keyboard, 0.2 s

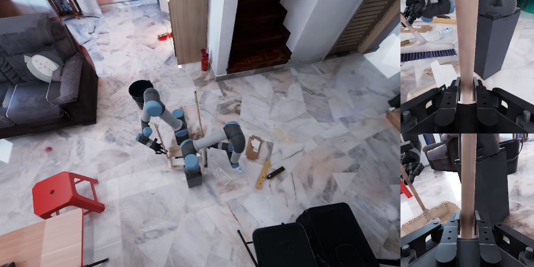R 42 1660 873, -91 25 32, 38 26 88, 18. L -338 1634 758, 81 51 -29, -33 0 -94, 17. Camera 1918, 0 86 51, 100 0 0

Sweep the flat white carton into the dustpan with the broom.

R> d8 r1 s7 k2 e2 l3 x18 L> x17
